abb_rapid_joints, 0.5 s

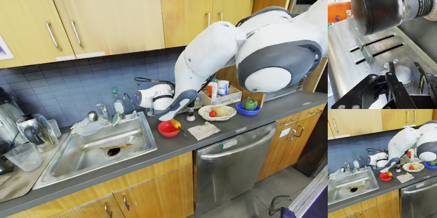R joints 50 67 -36 -68 -32 113 37, 730 152 106, 32 -83 -46, 0 49 -87, 32. Camera 77 559 451, 82 -38 -43, -46 -88 -12
MoveAbsJ [50.1,67.4,-35.5,-67.8,-32.1,113.1,36.5], vmax, fine, tool0;
g_MoveTo 32.0;

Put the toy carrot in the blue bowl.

MoveAbsJ [51.0,66.1,-34.6,-67.5,-32.3,111.4,36.5], vmax, fine, tool0;
g_MoveTo 50.0;
